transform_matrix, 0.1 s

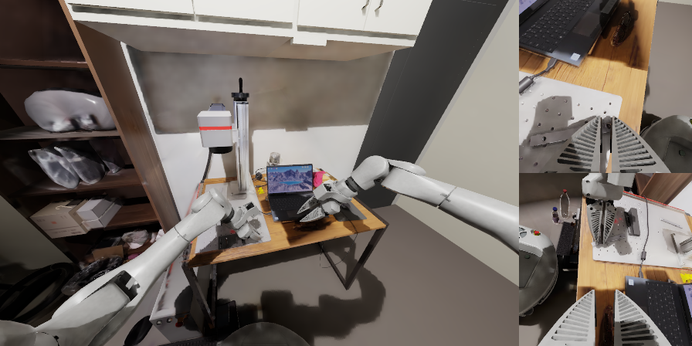R 523 -162 161, 19 55 -82, 93 17 33, 27. L 511 33 41, 26 -46 -85, -89 -46 -2, 14. Base. Camera 43 24 656, 87 1 -50, 1 -100 0
right matrix: -0.316 0.930 0.188 0.523 0.820 0.167 0.548 -0.162 0.478 0.327 -0.815 0.161; gripper: 0.027
left matrix: 0.388 -0.885 0.256 0.511 -0.758 -0.465 -0.459 0.033 0.525 -0.016 -0.851 0.041; gripper: 0.014
base: 0.000 0.000 0.000

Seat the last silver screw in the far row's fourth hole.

right matrix: -0.315 0.930 0.187 0.523 0.820 0.167 0.548 -0.162 0.478 0.326 -0.815 0.162; gripper: 0.028
left matrix: 0.390 -0.886 0.251 0.509 -0.754 -0.463 -0.466 0.029 0.529 -0.007 -0.848 0.038; gripper: 0.013
base: 0.000 0.000 -0.001
